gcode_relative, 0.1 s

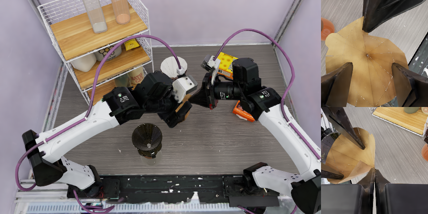R 234 -75 286, 28 90 -35, 87 -39 -30, 2. L 199 -24 275, 38 -65 -65, -86 -50 0, 60. Camera -179 6 958, 50 3 -87, -1 -100 -4

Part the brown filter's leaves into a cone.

T1 G91 G1 X0.0 Y0.0 Z0.0 A0.0 B0.0 C0.0 S0.0
T2 G91 G1 X-0.3 Y-0.3 Z-0.1 A0.0 B0.0 C0.0 S60.3
